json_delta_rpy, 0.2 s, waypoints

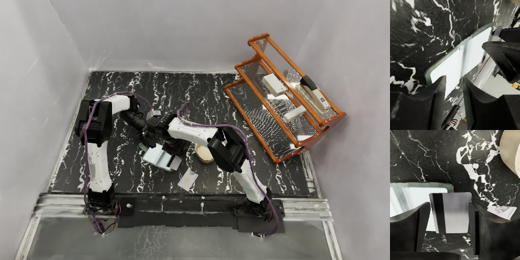R 224 36 34, 18 -19 -96, -42 -90 10, 53. L 276 153 27, -33 -71 -62, -22 -58 78, 22. Camera -179 -40 931, 51 0 -86, 1 -100 1

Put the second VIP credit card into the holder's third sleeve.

{"right": {"position": {"x": 0.2, "y": 9.7, "z": -0.7}, "rotation": {"roll": 0.8, "pitch": -0.1, "yaw": -0.6}, "grip": 0.53}, "left": {"position": {"x": 2.8, "y": 1.7, "z": -1.7}, "rotation": {"roll": 1.3, "pitch": -1.4, "yaw": -0.9}}}
